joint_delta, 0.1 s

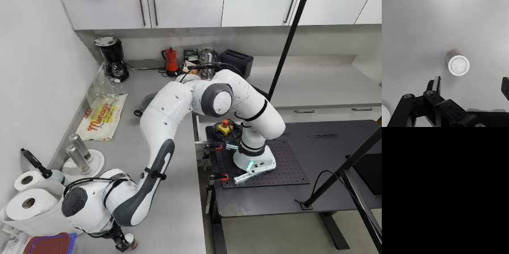R joints 9 46 29 -83 -23 116 14, 585 367 170, -11 -5 -99, -53 85 2, 78. Camera 347 608 983, -5 -70 -72, -100 7 0

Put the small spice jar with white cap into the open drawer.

R507522485516492495511501
